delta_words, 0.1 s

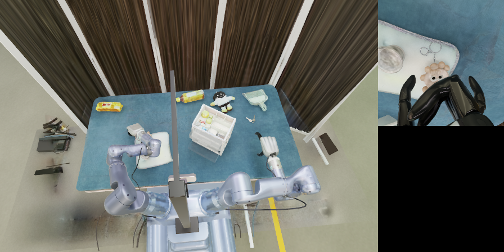R 364 1110 512, -42 83 38, -8 -45 89, 105, tips -16 73 137, -22 164 138, -26 84 88, -42 83 81, -55 84 64. L -348 1222 631, 17 98 10, -50 -1 87, 96, tips 30 74 132, 45 157 136, 36 81 79, 48 81 65, 66 80 60. Camera 1308, -2 87 50, 100 2 0

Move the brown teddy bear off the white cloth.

L right 42 down 2 away 8 tipnear 1 ccw 2 tipleft 1 open 8t500500500i500500500
